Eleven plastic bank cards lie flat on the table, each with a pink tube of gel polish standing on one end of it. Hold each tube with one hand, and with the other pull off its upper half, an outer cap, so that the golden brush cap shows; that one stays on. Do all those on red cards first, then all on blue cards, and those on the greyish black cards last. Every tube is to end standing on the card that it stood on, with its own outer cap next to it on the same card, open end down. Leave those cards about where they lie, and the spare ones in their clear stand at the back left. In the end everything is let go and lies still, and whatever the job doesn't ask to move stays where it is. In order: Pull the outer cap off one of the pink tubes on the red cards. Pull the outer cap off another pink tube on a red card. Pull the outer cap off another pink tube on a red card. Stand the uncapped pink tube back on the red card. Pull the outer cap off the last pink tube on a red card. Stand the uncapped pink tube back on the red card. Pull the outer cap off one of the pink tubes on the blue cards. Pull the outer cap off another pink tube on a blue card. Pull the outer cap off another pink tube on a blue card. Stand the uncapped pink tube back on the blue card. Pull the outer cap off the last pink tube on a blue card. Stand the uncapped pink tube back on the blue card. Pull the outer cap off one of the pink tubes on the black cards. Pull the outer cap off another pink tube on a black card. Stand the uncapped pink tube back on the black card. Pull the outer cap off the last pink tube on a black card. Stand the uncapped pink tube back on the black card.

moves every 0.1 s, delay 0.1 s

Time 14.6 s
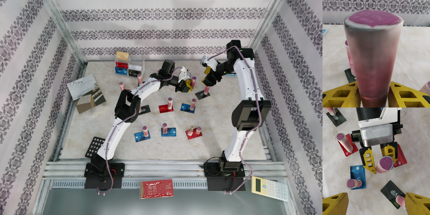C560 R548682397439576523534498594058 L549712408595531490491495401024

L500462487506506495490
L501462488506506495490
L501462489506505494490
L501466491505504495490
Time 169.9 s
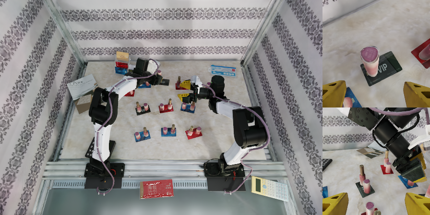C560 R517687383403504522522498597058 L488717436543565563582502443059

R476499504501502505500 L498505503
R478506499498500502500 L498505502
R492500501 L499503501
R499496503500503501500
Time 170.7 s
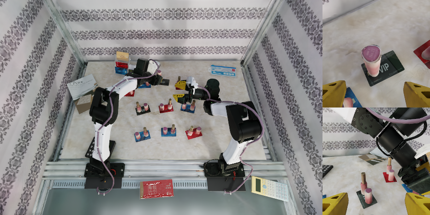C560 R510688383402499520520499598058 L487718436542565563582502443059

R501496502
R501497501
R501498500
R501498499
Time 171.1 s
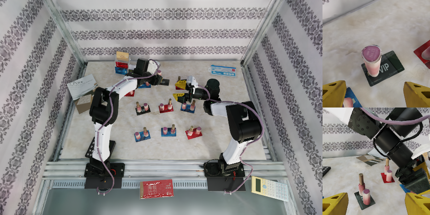C560 R510688384403498522522499597058 L487718437542565563582502443059

R500498498
R500498498
R500498498
R500498498
R500498498
R500498498
R500498498
R500499498
hold
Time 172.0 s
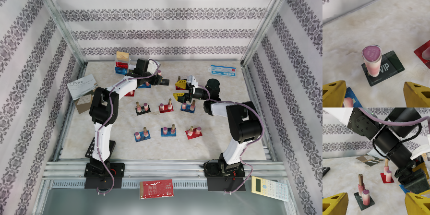C560 R510687384403498523523499597058 L487718437542565563582502443059

hold
hold
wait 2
L503506505499499500500
L507511510
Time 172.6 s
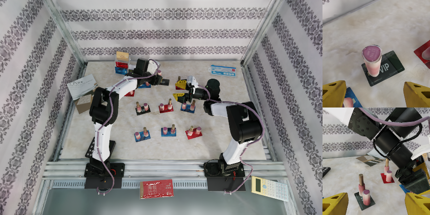C560 R510687383403498523523499597058 L487718437542565563582502444059

L514518519
L518525523
L516520519
L512513513499500500500
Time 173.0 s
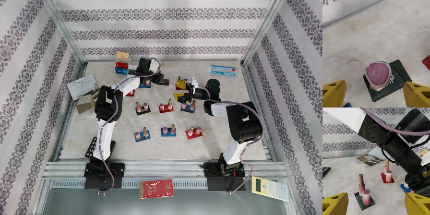C560 R510687383403498523523499597058 L490723444541564565583502445059

L508505504
L507500499
L505502496
L505505495
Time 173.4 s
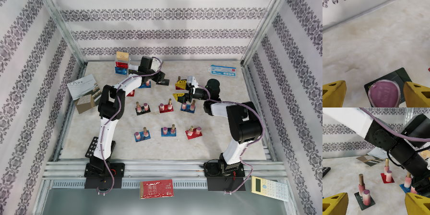C560 R510687383403498523523499597058 L491724448542563566584502445059

L505505495
L505505495498501501500
L505505495498501501460
L504504496498501501460
L502504497498501501460
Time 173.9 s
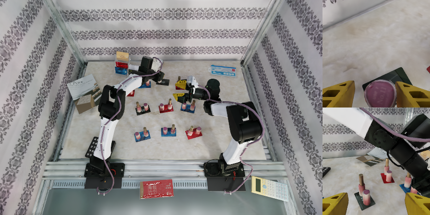C560 R510687383403498523523499597058 L492724447542564565583502445032

L500503499499500501476
L499503499499500501477
L499503499499500501477
L499503499
L498489497
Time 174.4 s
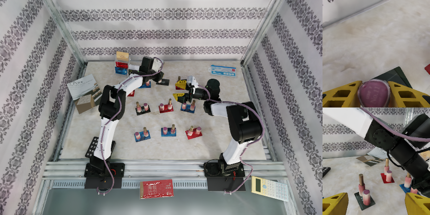C560 R510687383403498523523499597058 L493725446542564564583501445024

L498475495500501500490
L500460489500504500490
L504443484500507499490
L509432463501514499490
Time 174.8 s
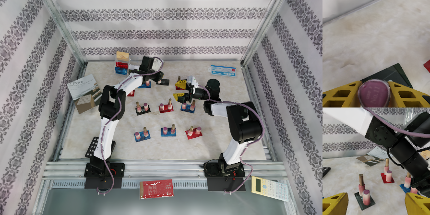C560 R510687383403498523523499597058 L492725445540568561583501445024

L515421444503521498490
L520414427505527496490
L523416418506530495490
L522427415505530495490
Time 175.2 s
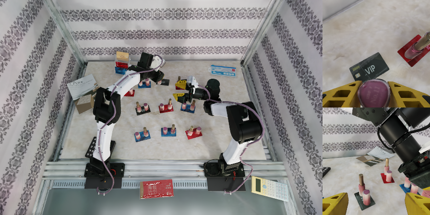C560 R510687383403498523523499597058 L495710431547570553575500434024

L519440414503530496490
L516446418503528496490
L514447422503526496490
L511453436504521496490
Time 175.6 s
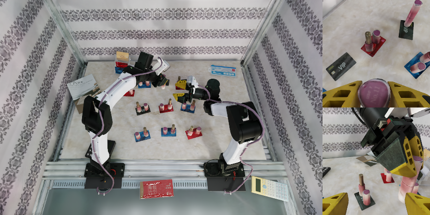C560 R510687383403498523523499597058 L503695409560568541557500418024

L508459447505517497490
L505472463503511497490
L502482473502508498490
L500486481502506497490
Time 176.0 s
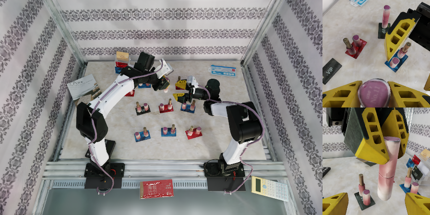C560 R510687383403498523523499597058 L507686398565567535547501412024

L499485484502505497490
L499483485503505496490
L499482486503505496490
L499481486503505496490
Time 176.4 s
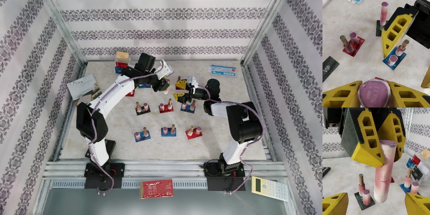C560 R510687383403498523523499597058 L507688397564569534546500411024

L500481488504504496490
L500483491503503496490
L501489495502502497490
L502497499
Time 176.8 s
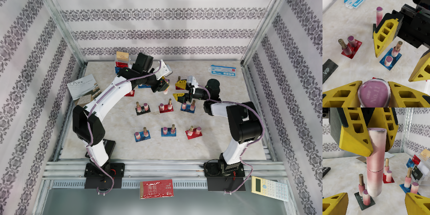C560 R510687383403498523523499597058 L506683393568566533543501410024

L502502501
L501503502
L501502503
L501502503
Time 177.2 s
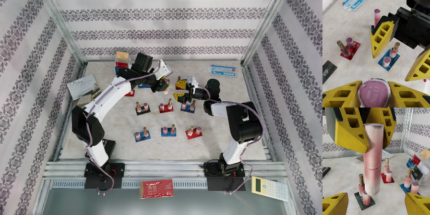C560 R510687383403498523523499597058 L507682393568565533542501409024

L501501503
L501502503
L501502502
L501502502
L500502501
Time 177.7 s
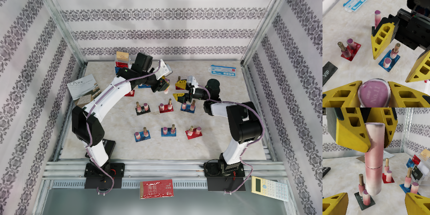C560 R510687383403498523523499597058 L507682393569565533542501409024

L500503501
L500503501
R492501502 L500503501
R483502505501500501500 L500503501
R470505508 L500503501
R462508515 L500503501
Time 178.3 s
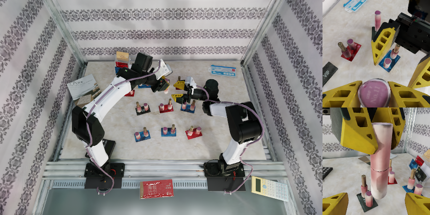C560 R507687382402498520520499598058 L507682393569564533542501409024

R468508518500504500500 L500503501
R478504518500505500500 L500502501
R491501517501505501500 L500503501
R496501517501505501500 L500502501
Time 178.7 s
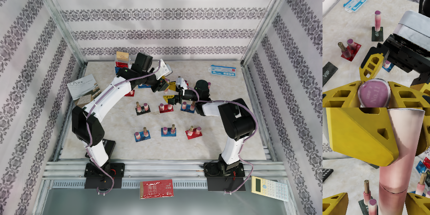C560 R497689382402498519519499598058 L507682393569564533542501409024

R498503515500504500500 L500502501
R498502513500504500500 L500502501
R498501512501503500500 L500502501
R498501512
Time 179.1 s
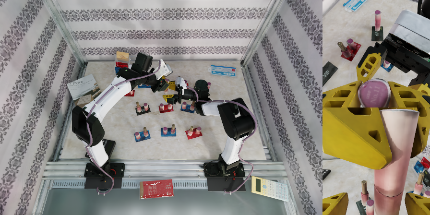C560 R497690383402498520520499598058 L507682393569565533542501409024

R498502510500502500460
R499502506500502500460
R500502503500501500462
R500501501500500500477
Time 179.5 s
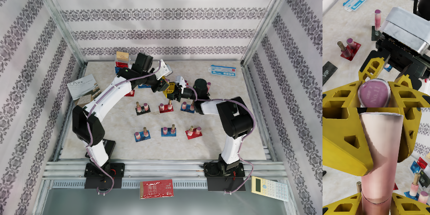C560 R496690386403498522522499597024 L507682393569565533542501409024

R500501501500500500478
R500500501500500500478
R501507499497500499490 L502489501503501498490
R501514498494500498490 L504479503506501496490
R502521497492500497490 L505469503508501494490
R502527496489500496490 L506460504511502492490
R502529496489500496490 L506451504513502490490
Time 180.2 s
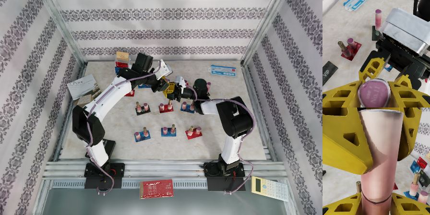C560 R496690386403498522522499597024 L507682394568565533543501410024

R502530496488500496490 L507443503514502489490
R502528495489500496490 L507443501512503490490
R502522494490500496490 L505448497509503492490
R502518492491499497490 L505454496506503494490
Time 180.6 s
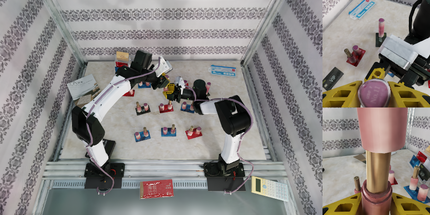C560 R496694387403501524524502597024 L508676396570560537543505410024

R501517491492498497490 L505463496503503496490
R501515491493498498490 L493475490
R501515491493498498490 L482488484497502501490
R501507491502498500490 L471499488495499502490
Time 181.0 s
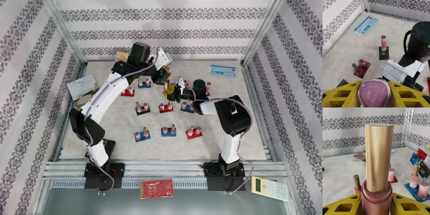C560 R496696387403502524524504597024 L509664397574554540542509410024

R501498492512498503490 L464498493496496501490
R500500494511498504490 L467510519498487501490
R500502496508498504490 L477522541500481501490
R500500496506498503490 L489535555500478500490
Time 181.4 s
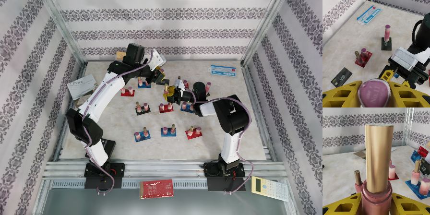C560 R497699386403502524524503597024 L501669400570558542548505412024

R500496495505498503490 L495548567499476500490
R501492495505499503490 L500554572498476499490
R501492495504499502490 L501548573500475498490
R500493496503499502490 L502544570502475498490
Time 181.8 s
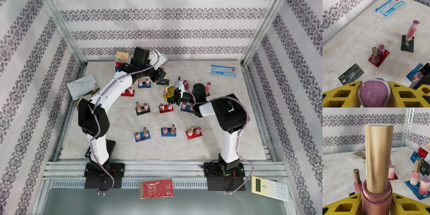C560 R497700386403500524524501597024 L501687416560562551562503422024

R500493496503498502490 L504538569504476497490
R500493496503498502490 L507537566505478496490
R500495497 L508541563505479497490
R500497497 L508546553505483497490
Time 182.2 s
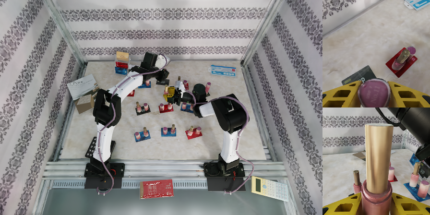C560 R497699386403499524524499597024 L502708434549564559576502435024

R500498498 L510549544504487497490
L507546525503492497490
L505541514503496498490
L501523505503497499490
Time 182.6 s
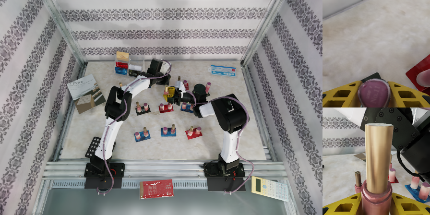C560 R497699385403498523523499597024 L504729444543565562582501442024

L498515501501497500490
L498509501
L498506502
L498506502
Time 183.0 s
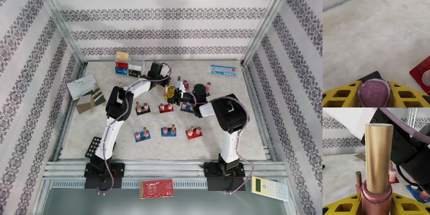C560 R497699385403498522522499597024 L505733444544565563582501442024

L497506501500497501490
L497506501500497501490
L497506501500497501490
L498512501
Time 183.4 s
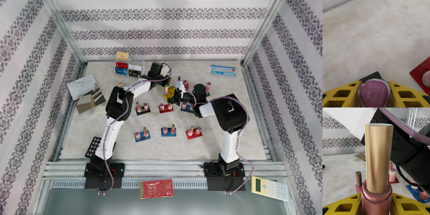C560 R497699385403498522522499597024 L504733444543564563582501443024

L498517501
L498516501
L499512500
L499505501
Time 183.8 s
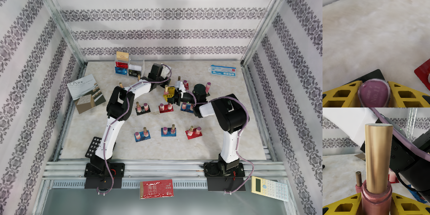C560 R497699385403498522522499597024 L504736444542564564583502444024

L499503501
L499503500
L499503500
L499503500
L499503500
L499503500
L499503500
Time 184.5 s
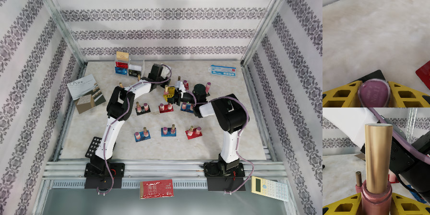C560 R497699385403498522522499597024 L504737445542564564583502444024

L499503499
L499503499
L499503499
L499503499499500500535
L499503499499500500535
L497494495497500501528
L494482491497500501500
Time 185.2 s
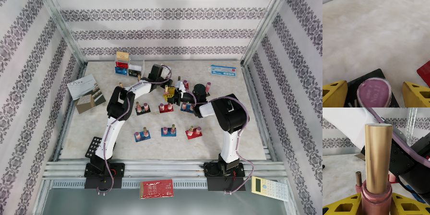C560 R497699385403498522522499597024 L504738444541565564583502444056

L492462485497502501500
L490442480497504501500
L485413468500510499500
L480390459503516497500
